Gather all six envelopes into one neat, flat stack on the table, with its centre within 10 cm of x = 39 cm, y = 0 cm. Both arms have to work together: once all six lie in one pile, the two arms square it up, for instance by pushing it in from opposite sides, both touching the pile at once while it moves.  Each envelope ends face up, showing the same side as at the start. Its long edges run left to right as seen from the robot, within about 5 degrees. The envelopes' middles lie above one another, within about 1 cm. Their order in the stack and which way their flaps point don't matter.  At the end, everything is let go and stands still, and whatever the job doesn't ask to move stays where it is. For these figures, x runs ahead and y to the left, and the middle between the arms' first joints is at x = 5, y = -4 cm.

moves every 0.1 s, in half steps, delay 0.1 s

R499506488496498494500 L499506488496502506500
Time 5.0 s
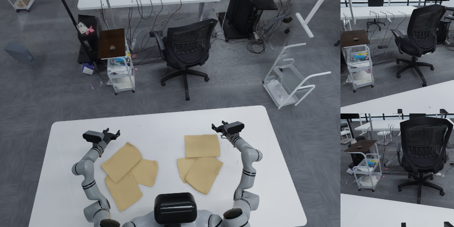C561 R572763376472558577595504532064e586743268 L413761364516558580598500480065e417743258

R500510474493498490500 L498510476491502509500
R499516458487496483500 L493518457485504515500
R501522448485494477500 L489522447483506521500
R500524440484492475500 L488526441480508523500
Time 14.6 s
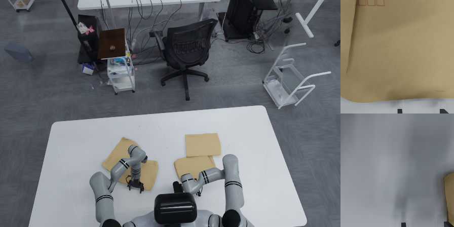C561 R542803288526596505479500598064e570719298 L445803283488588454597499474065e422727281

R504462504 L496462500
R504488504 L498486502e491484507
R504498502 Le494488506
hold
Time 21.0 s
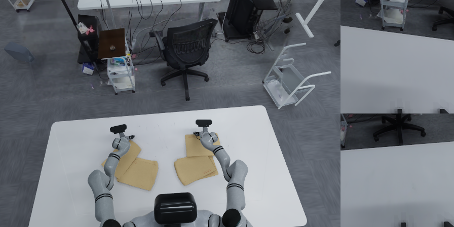C561 R551810378498588547600501503064e575727293 L425810370490588546597499523065e421725282

R503504456498496498500 L529504456498506502500
R503502456498496498500 L531506454498506502500
R501502456500494498500 L533506452498506502500
R503502456500496498500 L533506452498506502500
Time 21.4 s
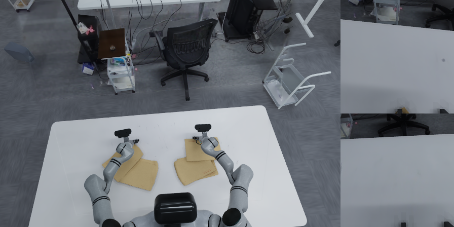C561 R550810370496588547600500507064e582730288 L433810362492588547598500518065e417728277

R503502454500496500500 L535506452498506500500
R503502454498496500500 L539506452498506500500
R505502456498496498500 L539506452498504500500
R503502456500496498500 L541506455498506500500e506528474
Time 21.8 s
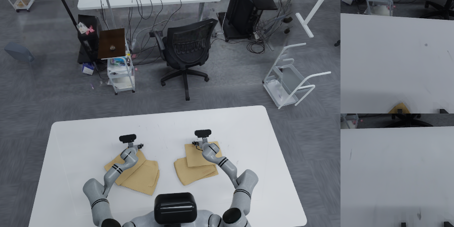C561 R548810360494588547599500512064e587733281 L443810353494588547599500513065e416733273

R503502454500494500500e520518465 L541506455498506500500e508526476
R505502454 L543508453498504500500
R505502456498496500500 L541508455498506500500
R499502458 L541506455498506500500
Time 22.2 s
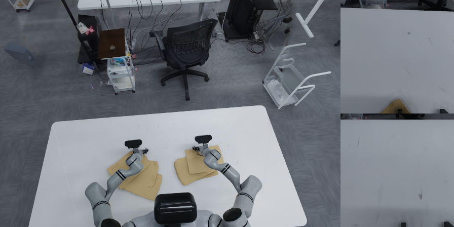C561 R547810352492588546599501515064e591735276 L451810346496588548600500508065e417736270

R504502462500496498500 L535506460
R506502468 L530506466498504500500
R508502476500498498500 L522506473
R507502480 L516506477e498496504
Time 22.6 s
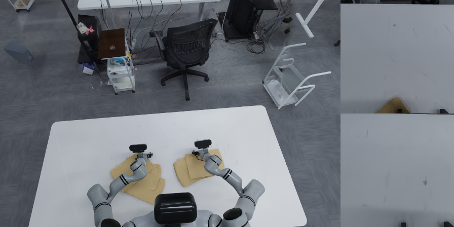C561 R547810346491588547598500518064e593736273 L457810341497588548600500505065e418738268

R507500492 L507506488e495490510
R506500502 L500506498
R505496510 L498502504
R503494512 L498498506
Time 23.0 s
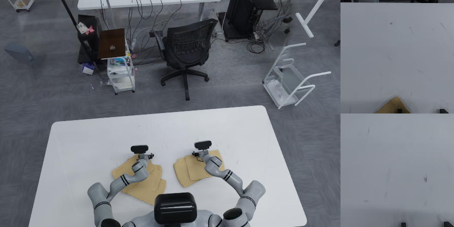C561 R547810346491588546598500518064e593736272 L458810340497588548600500505065e418736270

R503474512 L497478508
R503456510 L497460510
R503440510 L497442512
R504436506 L496436506e488470523
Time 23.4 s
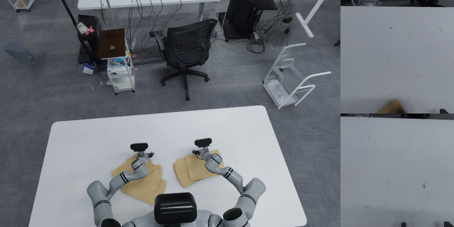C561 R547803348491588546598500518064e594734275 L459803341498588547600500506065e418734272

R504460504 L496460504
R504486504 L494486504
R506500500 L494500500
R506500500 L496500500
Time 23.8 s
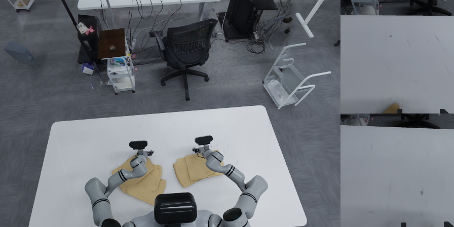C561 R547798348492588546598500518064e595731278 L458798342497588547600500506065e416731275

R506500500
R504500500
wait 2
R510500497498494494500 L486500493497508508500
R518500495497486486500 L477500484495516514500
R524498494495478480500 L468500476491522517500
R527498492495474478500 L462498471491526521500
R531500492496474476500 L458498471490526523500
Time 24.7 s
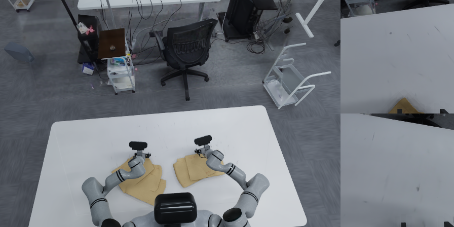C561 R551798347496590543594488532064e596727280 L452798337493590543599512490065e413728275

R531500492494474476500 L460500471489528521500
R531498492493474478500 L460500473489528521500
R531498492493474478500 L458500473489526521500
R531500492491474477500 L460500471489526521500
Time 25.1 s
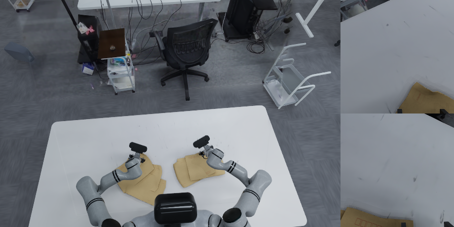C561 R558799344504592539582475551064e597722283 L444799331487592537592526469065e409723275

R528500494491474477500 L460498471487528519500
R531498492491474477500 L460500471487528519500
R531500492491474479500 L458500471487526519500e484486495
R531500492491474479500 L460500469485528519500
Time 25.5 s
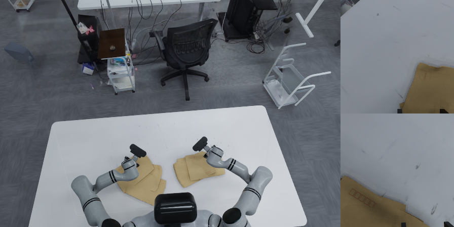C561 R564799342512593534566467568064e598718285 L436799325481593532578534448065e405719275

R531500492489474479500 L460502469485526517500
R529498492487472479500 L458500469485528517500
R528498494489474479500 L460500471485528517500
R529498492489474481500 L458498471485526517500
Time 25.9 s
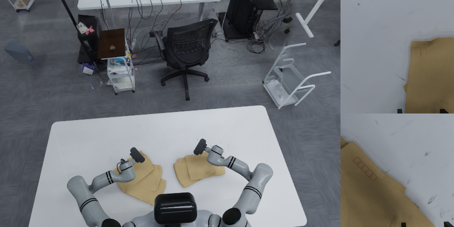C561 R570799340519594530546465582064e598714288 L427799319475593526561536430065e402715274

R529496492487474481500 L460498471483528517500
R531496492487474481500 L460496471483528517500
R529496492487472481500 L462496471483526515500
R531496492485474481500 L460496471483526515500
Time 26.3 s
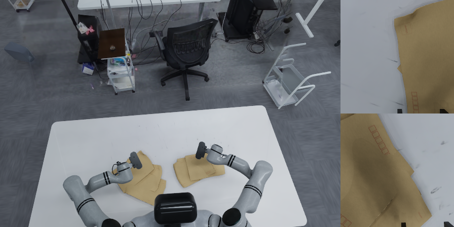C561 R577799338528593525520469593064e597711290 L418799312468593519538531413065e399710274

R529496492485474481500 L460498471481528515500
R529496492485474483500e494496506 L460498471481528515500
R529498492483474483500e494498506 L462496473481526513500
R529498492483476483500 L462498471481526513500
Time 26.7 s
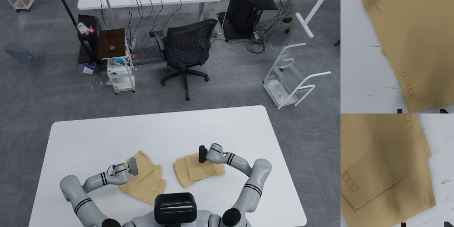C561 R583798336535592521501478598064e596709291 L411799306462591514519523404065e397707273

R525500490483474485500 L462498471479528513500
R525500490481474485500 L462500471479528511500
R527500492483476485500 L464498476481524511500e491494491
R514498497491486491500 L477500482488514507500e494502494
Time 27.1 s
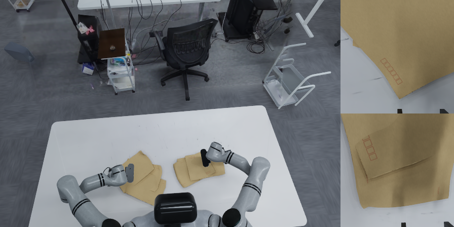C561 R588798334542590516480492598064e595708292 L403798300456590509498509400065e395704272

R510508497492490493500 L483510487492510503500
R510514497492490493500 L485516489492512503500
R506518496492490495500 L483518487490510505500
R502516498494490498500 L489514491492508503500
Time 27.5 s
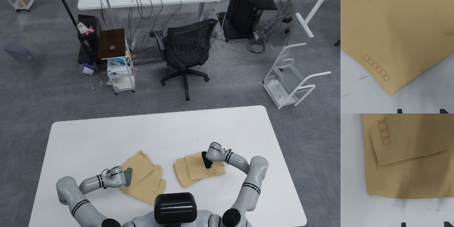C561 R591800333545588514474498596064e594708293 L399801297454588506490502400065e395705271

R500510500496494498500 L498510496
R498512500 L500510500
R496514500 L502514500
R494516500 L502516498
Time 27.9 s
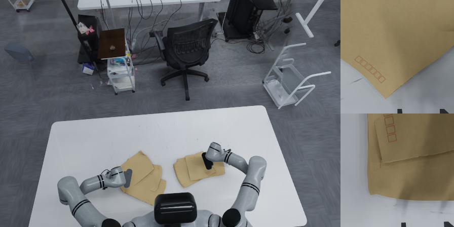C561 R592802333545588514471500596064e593709293 L398802297453588506489500401065e395706271

R496518500 L502518498
R496516500 L502516500
R496508500 L502508500
R496504500 L502504500
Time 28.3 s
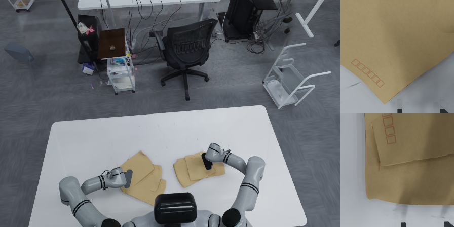C561 R592805333545588513471500596064e592711293 L398805297453588506489500401065e395707271

R496502500
R496502500
R496502500
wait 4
R500510500 L502510500
R498520500 L502518500
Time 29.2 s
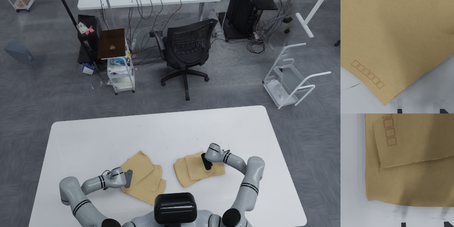C561 R591805333545588514471500596064e592711293 L398806297453588506488500401065e396708271

R494526496 L506524502
R490524493 L508522505
R485518491500502500500 L515516509
R481510489500504500500 L517510511
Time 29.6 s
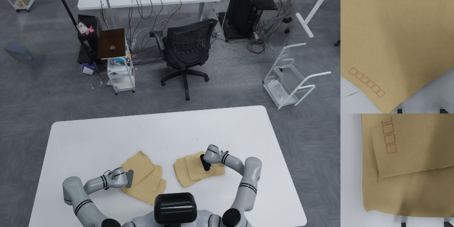C561 R589810332545588513472500596064e590714293 L399810298453588505489500401065e398711272

R473504484500504500500 L525504518500498500500
R467502484500504500500 L527502518
R457502481498504500500 L539500523500496498500
R449500479498506500500 L543500523
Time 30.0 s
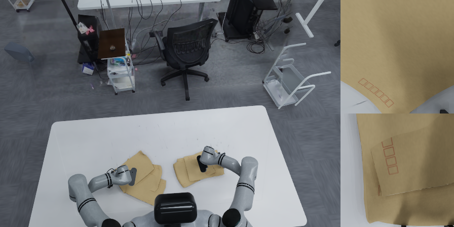C561 R584810329546588512475500597064e586716294 L404811301453588504491499400065e402714276

R443502476500506502500 L550500525500498498500
R441502476500506502500 L551500523500496500500
R441500476498504502500 L555500524
R439500476498506502500 L555500522500496498500
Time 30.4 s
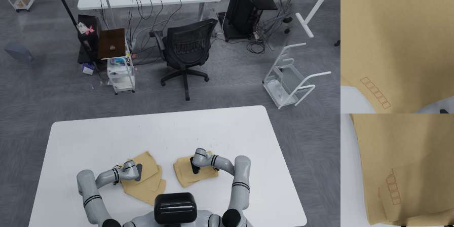C561 R572810324546588509480500598064e578719296 L414811306452588503494500400065e411716281

R441502476500506500500 L555500520
R439502478500506500500 L555500518500496498500
R439500478500506500500 L555500516
R437500478498506502500 L555500514500498498500e545518513
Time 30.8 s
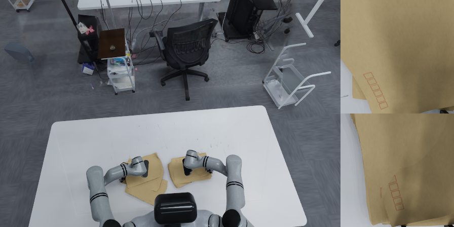C561 R560810320547588507485500599064e569721297 L423811310453588501497500400065e419718285

R439500480498506504500 L555500510500496496500e541516511
R441500480500506504500e458516495 L553500509500496496500
R445502482499504508500e474514494 L552500507501498490500
R451502485497504512500 L550502505501498486500
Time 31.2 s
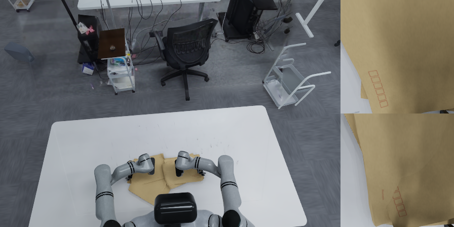C561 R550811317544590505489500599064e563723297 L432811311455590501499500400065e424720287

R455500487497506516500 L544502505499496484500
R453502487499506516500 L546502505499496484500
R461502489499504514500 L542502503501498484500
R467500490499504512500 L536500500501498486500
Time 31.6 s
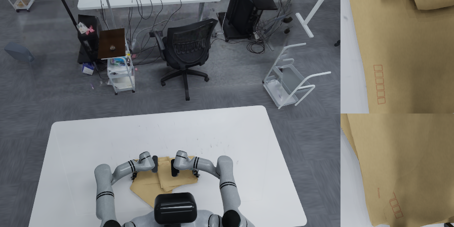C561 R541811315534594503493500600064e562724297 L440811312465594500501500400065e425720287

R470500492499504512500 L530500498501498486500
R472502494499504510500 L526502500501498488500
R474500494499504510500 L522502499499496488500
R474500494499504512500 L526500500499498488500
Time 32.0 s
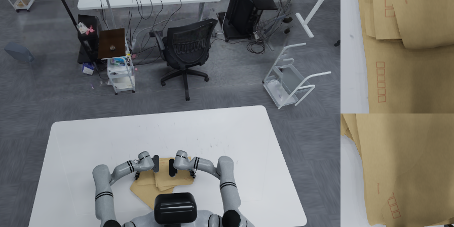C561 R535811313527596501495500600064e563724297 L445811312473596499502500400065e423720286

R476500494499504514500 L526500498501498486500
R480500497499504512500 L524500498501498486500
R482500497499504512500 L518500499501496488500
R480500497499502512500 L520500499501498488500
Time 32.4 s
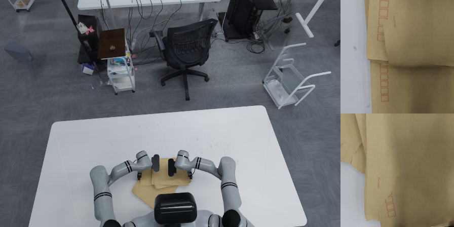C561 R531811312519598500496500600064e565725296 L448811312480598500504500400065e421720285

R484500497499504512500 L520500497501498488500
R482500497499504512500 L518500497499498488500
R484500499501504510500 L516500497499498488500
R484500499501502510500 L516500497501498488500
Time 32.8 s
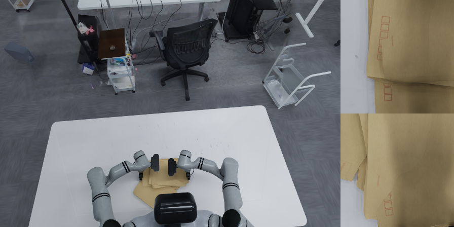C561 R527811312512599500498500600064e567726295 L452811311488599499505500400065e419721284

R486500499499502508500 L516500497501498490500
R486500499499502508500 L516500497501498492500
R484500499500502506500 L516500497501500492500
R486500499500502506500 L516500497501500492500
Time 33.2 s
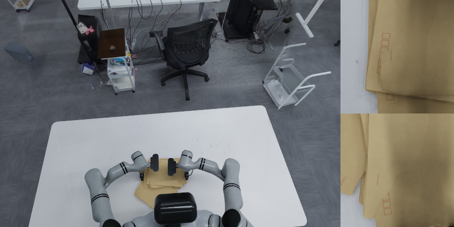C561 R524811311506600500499500600064e568727295 L455811311493600500505500400065e417721283

R484500497 L516500497
R484500497500504504500 L518500497500498496500
R492500497 L512500497
R502498498 L504500498
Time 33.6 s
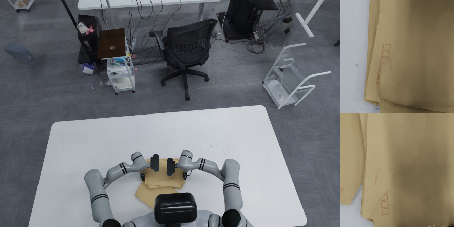C561 R522811311504600500501500600064e568727294 L456811310494600500506500400065e416721282

R508496499 L500496498
R512492501 L494492498
R514474503 L490474499
R514456501 L488458499
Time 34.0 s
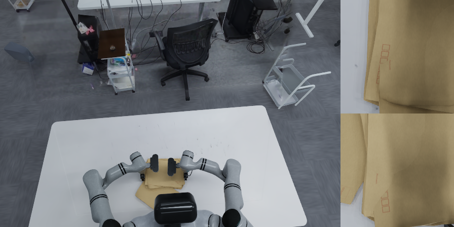C561 R524809311504600499501501600064e570726295 L455810310496600500506500400065e415720282

R512442503 L492442501
R510438505 L494436504
R506462504 L498460504e496490502
R504486502 L498486502e500504498
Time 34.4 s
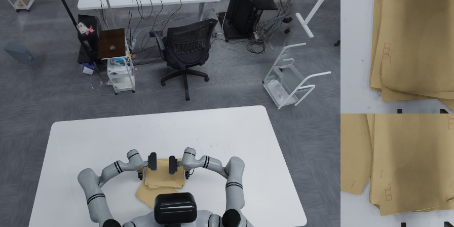C561 R525799311503600499501501600064e572723296 L454799310496600500506501400065e413716283

R504498500
R504498502
R504498502
R504498502
hold
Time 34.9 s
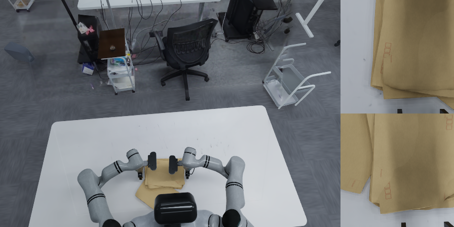C561 R525799311504600499501501600064e572722297 L454799310496600500506500400065e412717282

hold
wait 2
R491500489500508500500 L502498504502496498500
R483500481498518502500 L503498510502492498500
R472500470494526504500 L505500516506486498500
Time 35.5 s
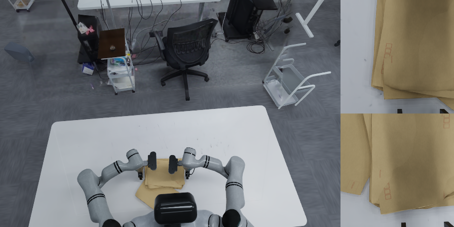C561 R524799310504600499508501600064e571723296 L454799310496600500509501400065e413717282

R468500464494532506500 L507500522508480499500
R467502458492534503500 L510500525508480497500
R467504458492532503500 L510500527508478497500
R467502460492532503500 L510500525510478495500
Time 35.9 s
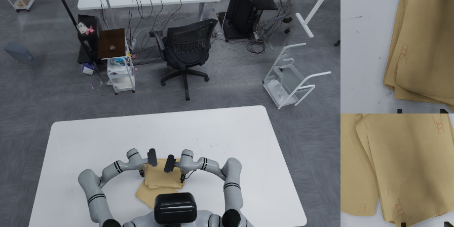C561 R517799301500600493536507593064e567727295 L456799316498600507526507404065e413718282

R466502462492534503500 L510500525510478495500
R466502462492534501500 L508502525508478495500
R467502460492532501500 L510500525508478495500
R467502460490532501500 L508500525508478495500
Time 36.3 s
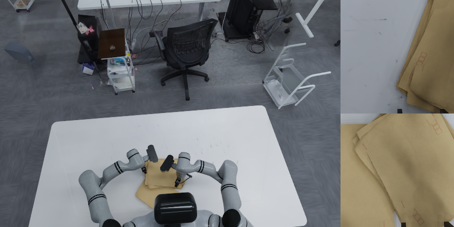C561 R511799295497599489556511582064e563730293 L457799320499599513540512409065e414720282

R467502460490532501500 L510500525508478495500
R467502460490532501500 L510500525509478493500
R467500458490532501500e486504497 L510500525509478493500
R467500460490534499500e488500499 L508500525509478493500
